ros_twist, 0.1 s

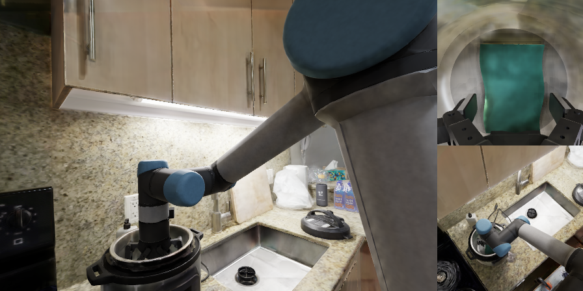R 518 166 265, 0 0 -100, -59 -81 0, 78. Camera 40 396 599, 72 -70 0, -70 -72 -2

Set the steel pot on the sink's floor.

twist: {linear: {x: -0.016, y: -0.023, z: 0.221}, angular: {x: -0.09, y: 0.08, z: 0.00}}
gripper: {position: 0.057}
